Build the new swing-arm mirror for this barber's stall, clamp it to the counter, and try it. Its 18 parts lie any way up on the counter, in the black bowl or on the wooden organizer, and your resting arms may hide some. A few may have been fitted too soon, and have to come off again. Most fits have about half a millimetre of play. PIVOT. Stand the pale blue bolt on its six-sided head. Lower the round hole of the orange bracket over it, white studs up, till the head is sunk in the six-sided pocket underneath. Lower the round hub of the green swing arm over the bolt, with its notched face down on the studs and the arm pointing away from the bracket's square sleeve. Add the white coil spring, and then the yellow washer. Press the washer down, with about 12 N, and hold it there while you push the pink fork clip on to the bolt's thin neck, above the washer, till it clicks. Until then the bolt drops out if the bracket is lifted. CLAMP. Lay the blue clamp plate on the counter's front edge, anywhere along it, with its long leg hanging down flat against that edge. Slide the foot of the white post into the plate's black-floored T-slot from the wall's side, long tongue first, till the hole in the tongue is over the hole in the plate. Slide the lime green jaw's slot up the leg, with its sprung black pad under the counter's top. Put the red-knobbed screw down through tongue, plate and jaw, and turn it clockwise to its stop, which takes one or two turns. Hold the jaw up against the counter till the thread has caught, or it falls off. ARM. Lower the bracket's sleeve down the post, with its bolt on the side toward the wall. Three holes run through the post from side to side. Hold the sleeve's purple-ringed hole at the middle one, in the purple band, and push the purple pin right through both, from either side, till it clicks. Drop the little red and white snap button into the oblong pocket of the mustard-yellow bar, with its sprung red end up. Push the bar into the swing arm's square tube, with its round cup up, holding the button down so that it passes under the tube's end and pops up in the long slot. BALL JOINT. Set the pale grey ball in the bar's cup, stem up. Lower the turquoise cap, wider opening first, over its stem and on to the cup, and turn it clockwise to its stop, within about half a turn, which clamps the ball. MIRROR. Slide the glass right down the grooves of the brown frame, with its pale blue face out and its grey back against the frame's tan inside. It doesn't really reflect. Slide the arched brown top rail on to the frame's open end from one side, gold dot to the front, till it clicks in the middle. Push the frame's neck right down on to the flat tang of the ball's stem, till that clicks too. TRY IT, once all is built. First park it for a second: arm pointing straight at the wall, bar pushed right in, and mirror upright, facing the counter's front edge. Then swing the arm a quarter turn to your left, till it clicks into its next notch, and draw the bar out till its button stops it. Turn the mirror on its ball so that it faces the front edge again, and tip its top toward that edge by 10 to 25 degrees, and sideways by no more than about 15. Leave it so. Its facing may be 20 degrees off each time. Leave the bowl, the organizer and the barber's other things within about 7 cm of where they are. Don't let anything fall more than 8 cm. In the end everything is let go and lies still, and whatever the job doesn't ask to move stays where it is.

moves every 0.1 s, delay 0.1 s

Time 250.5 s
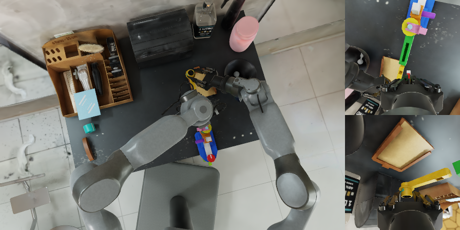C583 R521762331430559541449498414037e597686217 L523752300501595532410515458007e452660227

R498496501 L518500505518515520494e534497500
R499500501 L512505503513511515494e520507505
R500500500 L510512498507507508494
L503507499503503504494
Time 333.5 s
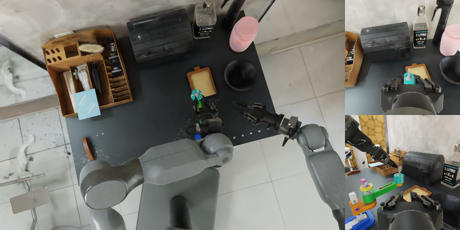C583 R564750295416533544547500588021e644695176 L528743302487567573599506512029e454663229

hold
L500504505500498501500
L500508509500496502500
L499513514500496502500e506525513
L496516518500497501500e501531515
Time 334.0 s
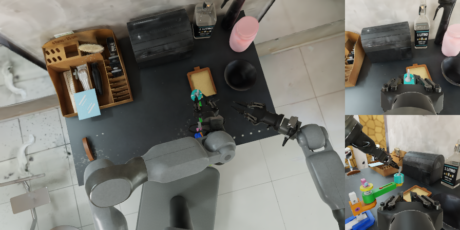C583 R564750295416533544547500588021e644695176 L528745305483566573598509515029e456666231

L497516513
L498509509
L500502505
L499502502e498508503
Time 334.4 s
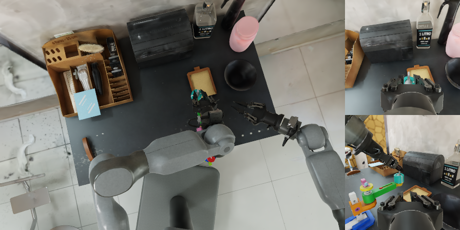C583 R564750295416533544547500588021e644695176 L527749309482567572598508517029e456672234

L500501500500500500471e498507502
L500501499500499500471
L500499500500500500482
L501500500500500500495
